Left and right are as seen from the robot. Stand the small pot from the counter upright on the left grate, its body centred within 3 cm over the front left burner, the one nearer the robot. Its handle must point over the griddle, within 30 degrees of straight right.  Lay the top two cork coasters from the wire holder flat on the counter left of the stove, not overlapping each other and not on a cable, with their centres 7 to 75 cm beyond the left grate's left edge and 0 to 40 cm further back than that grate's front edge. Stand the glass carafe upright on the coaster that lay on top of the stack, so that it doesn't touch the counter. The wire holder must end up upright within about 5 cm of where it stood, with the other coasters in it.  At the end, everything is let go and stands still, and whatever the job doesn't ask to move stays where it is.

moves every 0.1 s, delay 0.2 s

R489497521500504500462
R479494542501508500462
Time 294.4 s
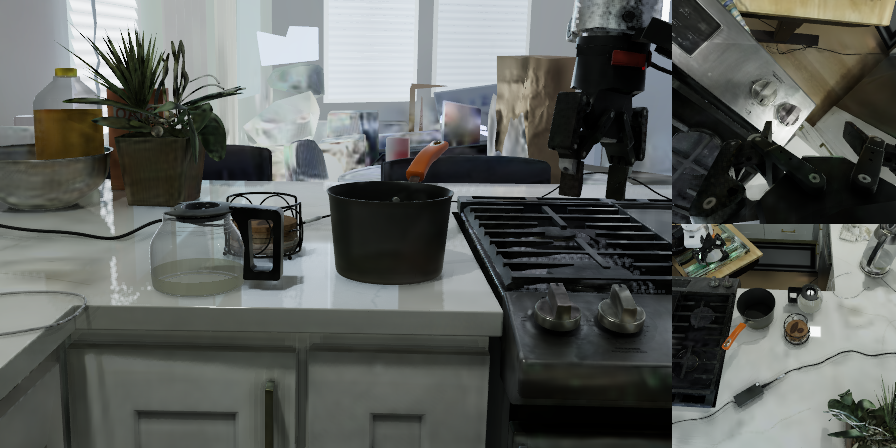C512 R568540461491599488427485434083e623444364

R468491562501511499464
R461492574501513499474
R457494579500514499484
R455497581500514499493
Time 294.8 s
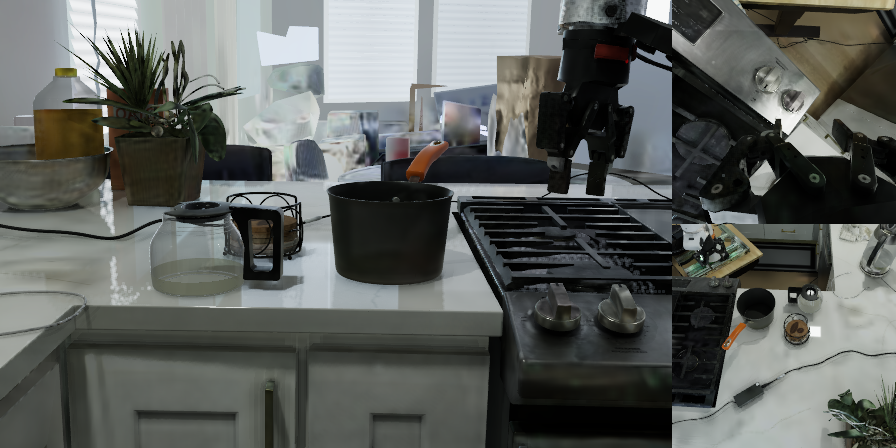C512 R563537472490599491422486439052e617443372

R455498582500514499500
R455499582500515499500
R455500582500515499500
R456502581500515498500
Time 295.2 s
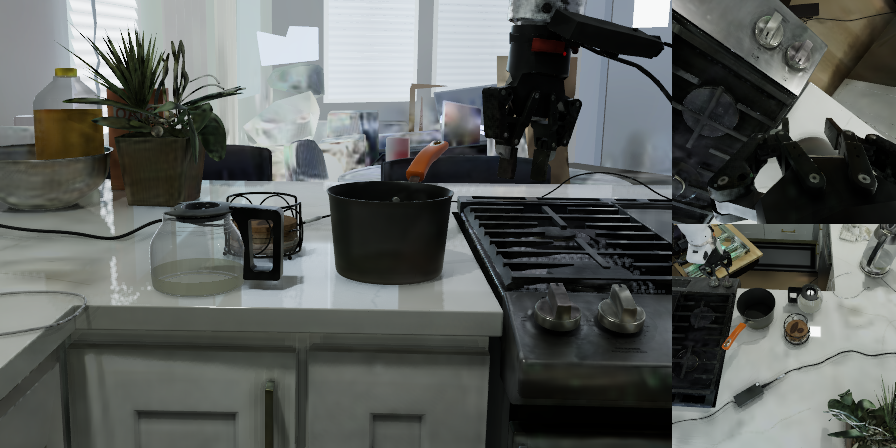C512 R552537493489599493414487450045e604444389

R457504580500514498500
R458505579499514498500
R470503557498510499500
R481501536498507499500
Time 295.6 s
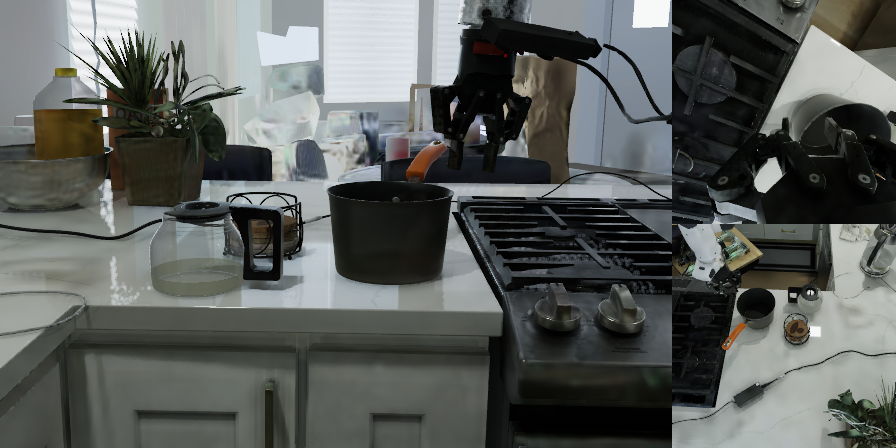C512 R541538515490599498408489462045e593450405

R492499518498504500500
R497495507498503500500
R499493502497502501500
R500493500497502501500
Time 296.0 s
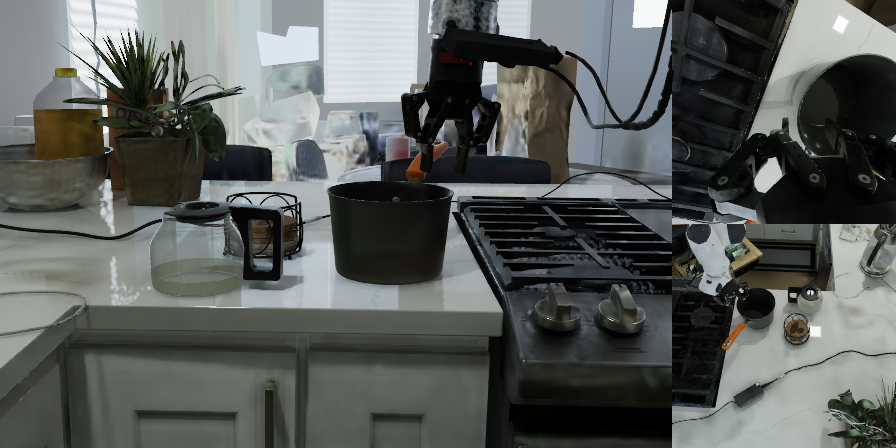C512 R536540524491600499407491465045e586456413

R500496501
hold
R499502501
R499503500
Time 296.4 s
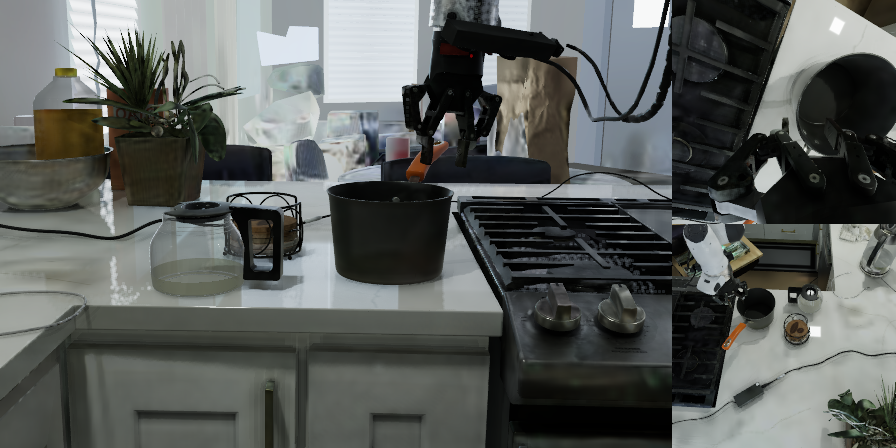C512 R536537524490599497406489467045e586456414

R499502500
hold
hold
hold
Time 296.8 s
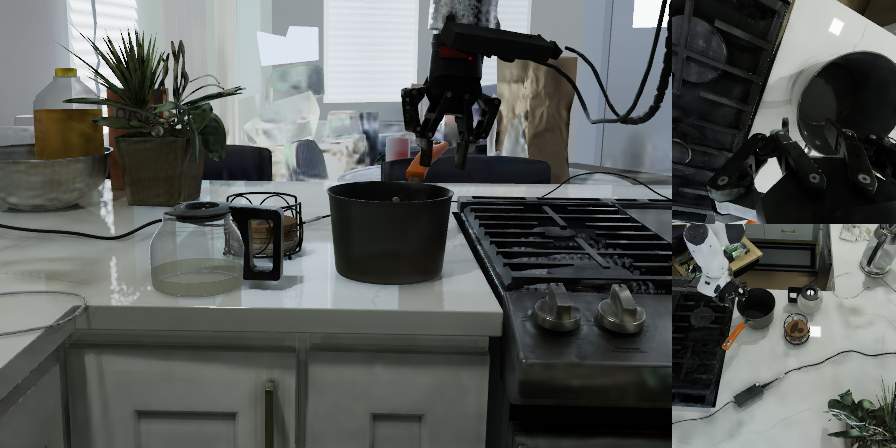C512 R536539524490599496406489467045e586457415

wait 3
R503517497
R507534496
R505547496
R502554498
R500540500
R498525501503498501500
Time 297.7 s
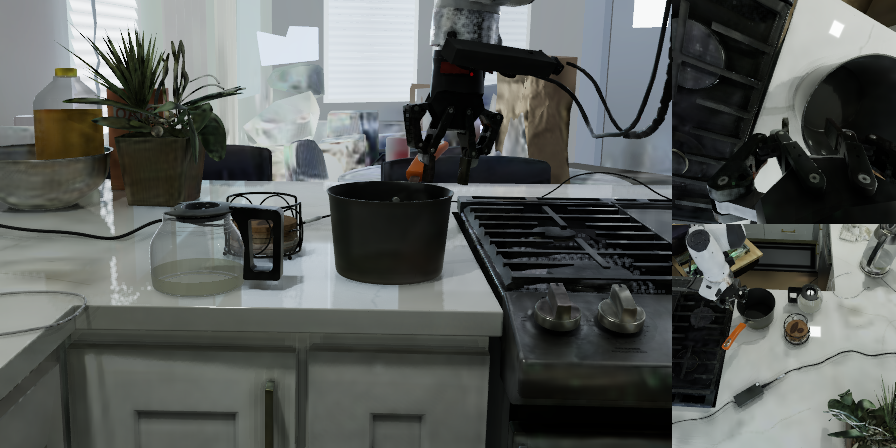C512 R538548523491599494405489469045e585457416

R498510501503497501500
R498502501503497501500
R498501501503497501500
R498501501503497501500
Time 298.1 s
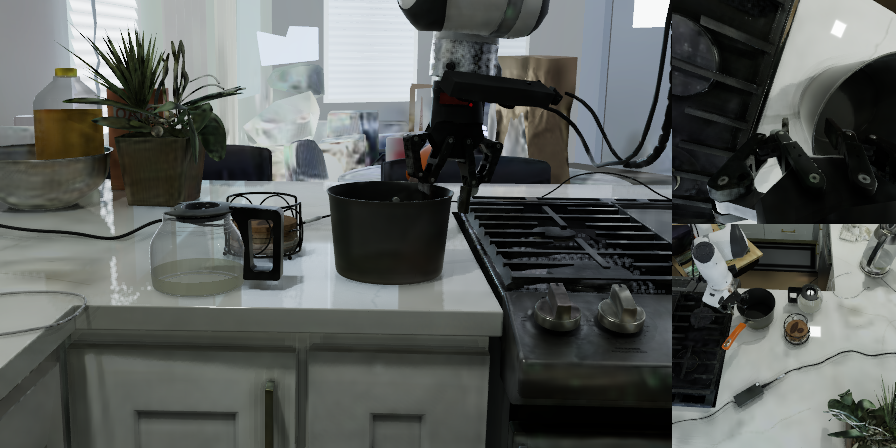C512 R538554523491599494405490470045e584458417

R498501500503498501500
R499501498
R501500497
R501499496
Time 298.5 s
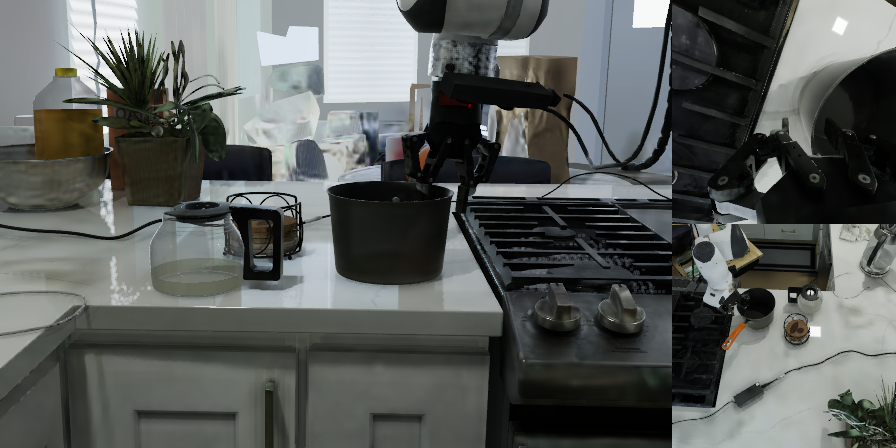C512 R537554524491599496406490468045e584458417

R502498497
R501498498
hold
hold
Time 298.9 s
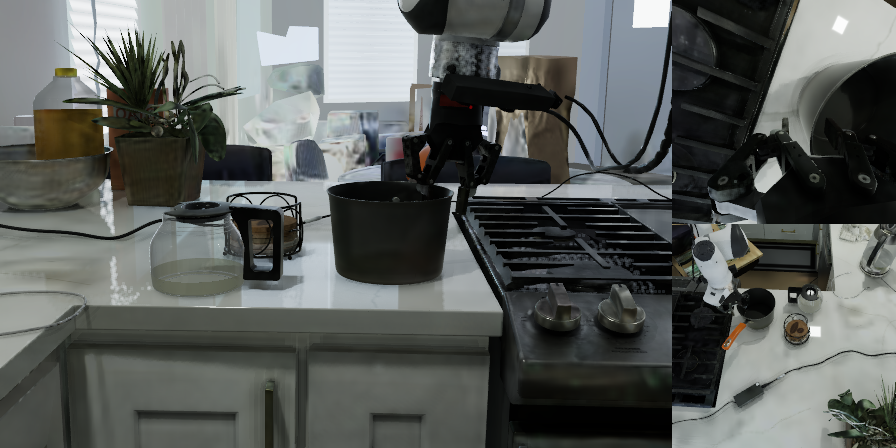C512 R537554523490599497406489467045e585458416

hold
R500501501
R500501502500500500460
R500501502500500500460
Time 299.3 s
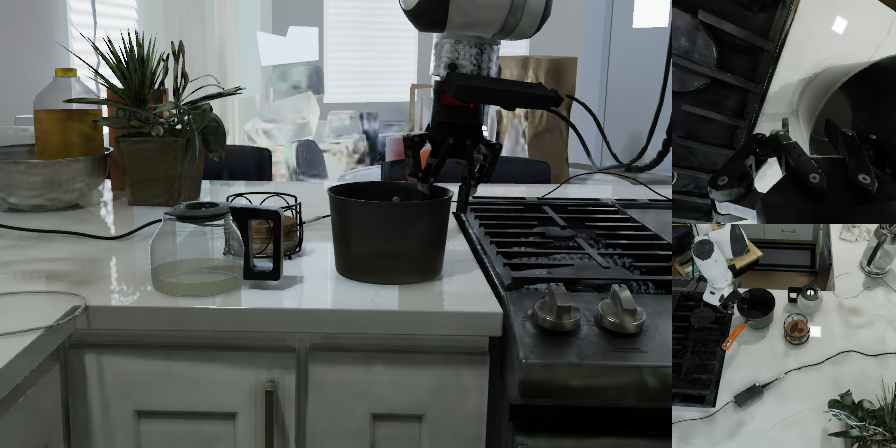C512 R537553523490599497406489467045e585457415

R500501502500500500460
R500501502500500500467
R500501502500500500476
R500501502500500500486
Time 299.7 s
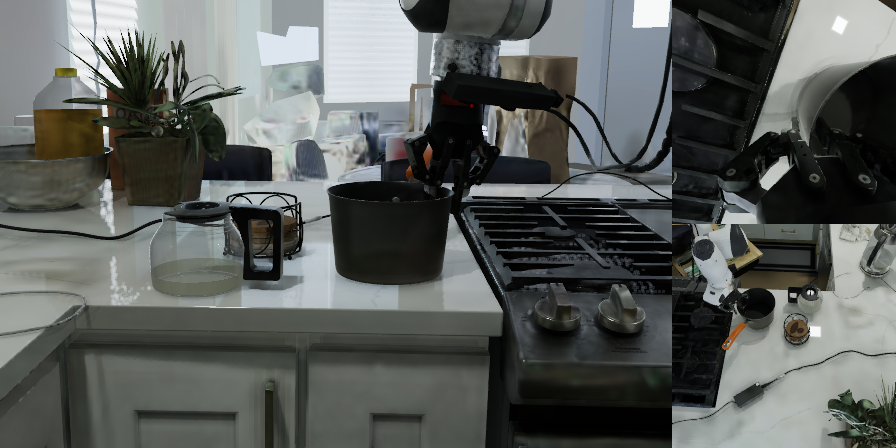C512 R537553523490599497406489467014e585457415

R500497502500500500495
R501493502
R500480502
R501467502
R501453501
R501442500
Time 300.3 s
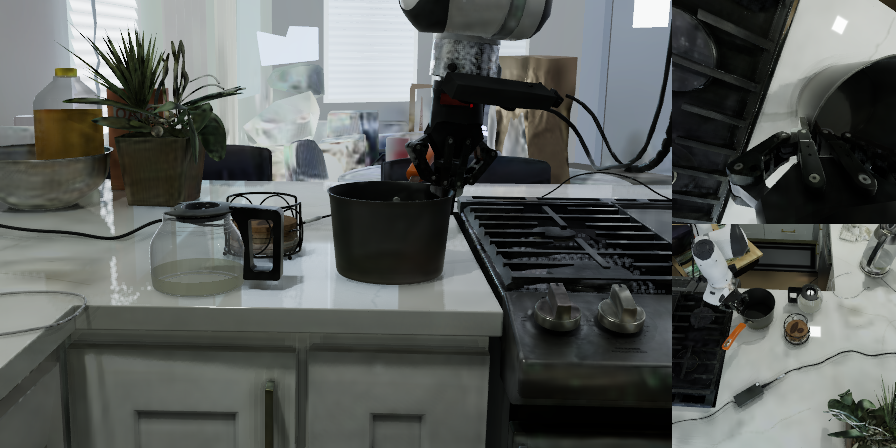C512 R537553523490599497406489467004e585457415

R503449499
R505462499
R506476499
R506485498498502498496
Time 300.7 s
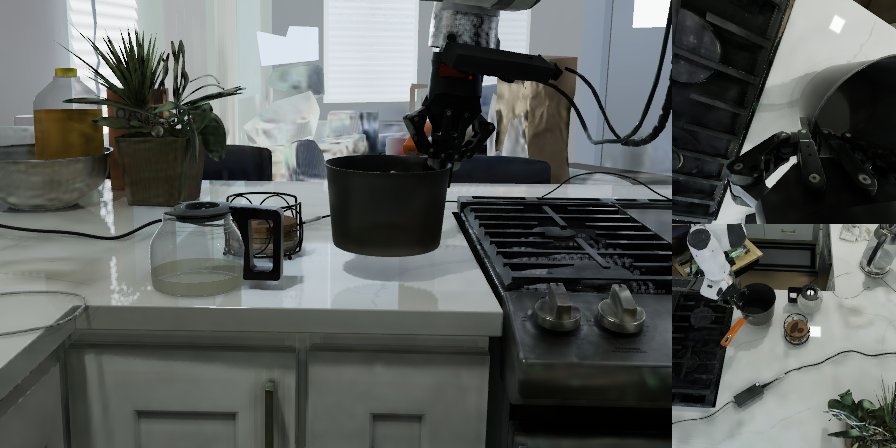C512 R536543523488599498407488466004e586456414

R505488499498502498496
R505487499498502498496
R504488501
R502490501
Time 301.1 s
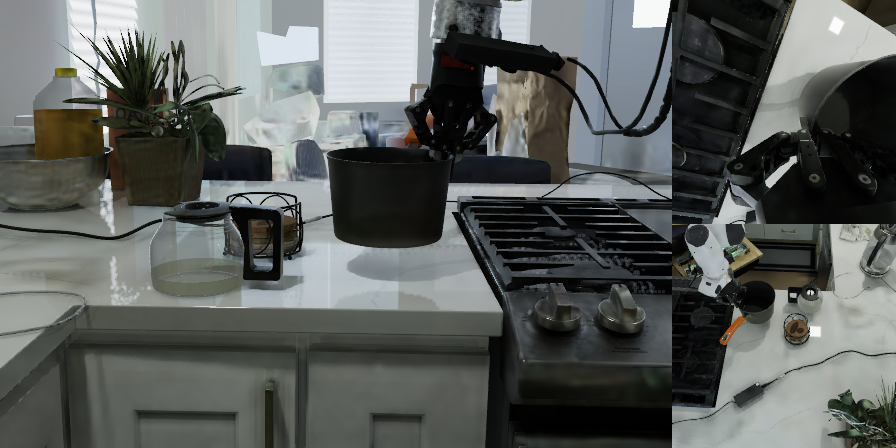C512 R537541523489599496407489466004e586456414

R501494501
hold
hold
R499503500
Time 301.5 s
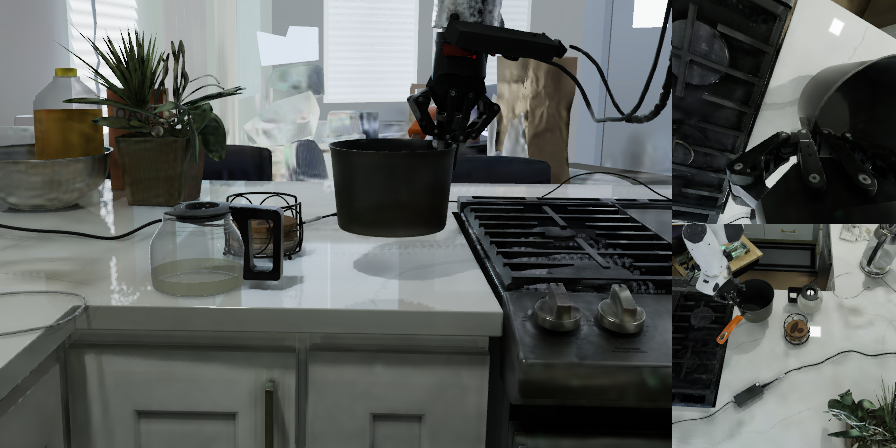C512 R537538523490599496406489468004e587456414

R499503500
R499503500
R499503500
R499502500
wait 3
